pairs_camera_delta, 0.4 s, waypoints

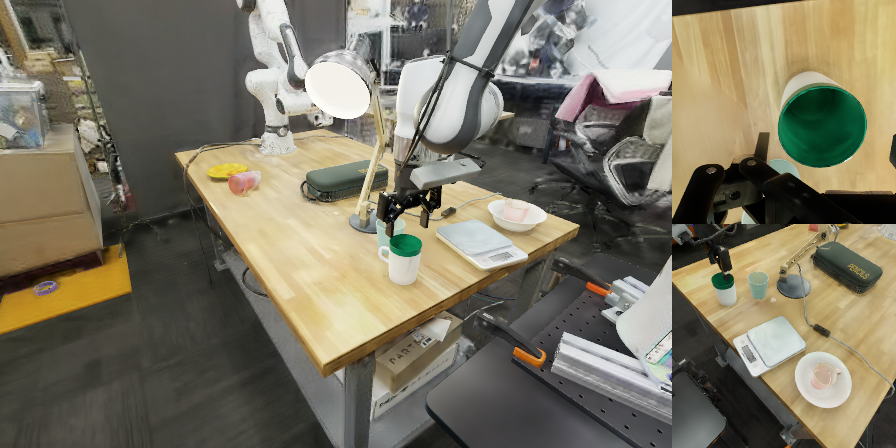R 158 16 740, 1 88 48, -91 21 -37, 87. Camera 508, -2 -87 -49

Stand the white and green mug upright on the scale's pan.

position x=+0 y=+43 z=+26 rotation rx=+0.4 ry=-0.3 rz=-0.4 grip=+1
